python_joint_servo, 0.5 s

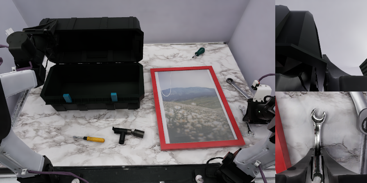R joints -47 89 37 -11 -23 -37, 238 -487 18, 57 -4 -82, -6 -100 1, 10. L joints 6 95 55 49 7 -92, 506 306 318, 99 -2 15, -15 0 99, 17. Camera -115 0 707, 60 -1 -80, -3 -100 -1
right.servo_j([-0.814, 1.548, 0.642, -0.195, -0.396, -0.653])
right.gripper.move(0.010)
left.servo_j([0.099, 1.664, 0.964, 0.861, 0.117, -1.603])
left.gripper.move(0.017)

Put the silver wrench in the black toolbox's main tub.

right.servo_j([-0.809, 1.423, 0.764, -0.542, -0.402, -0.653])
right.gripper.move(0.000)
left.servo_j([0.101, 1.663, 0.963, 0.851, 0.122, -1.603])
left.gripper.move(0.011)
